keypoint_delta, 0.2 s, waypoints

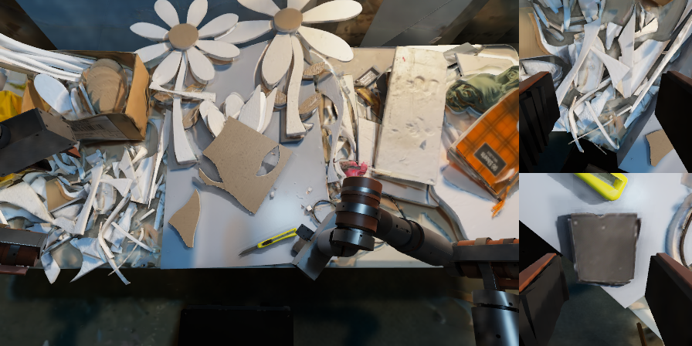R 139 655 15, 1 100 0, 64 0 77, 43. L -426 520 192, -7 99 12, 88 0 48, 54. Base. Camera 783, 1 96 29, 100 -1 0

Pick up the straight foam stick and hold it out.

R492502505502499504497499497 L500500500496499498504499502 B500500500
